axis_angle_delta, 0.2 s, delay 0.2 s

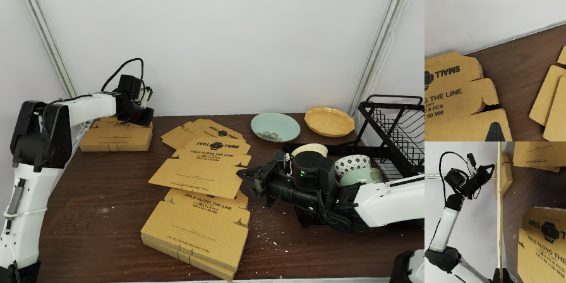R 245 -79 179, 60 77 -23, -10 -21 -97, 2. L 613 250 92, 69 -7 -72, -25 -96 -14, 0. Camera -191 -15 654, 76 1 -65, 0 -100 -2

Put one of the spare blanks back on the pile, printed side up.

right position: -9.8 -0.7 -1.5; rotation: 0.42 -0.01 0.91 4.5; gripper: 0.0
left position: 0.0 -0.2 -0.3; rotation: 0.00 0.95 -0.30 0.6
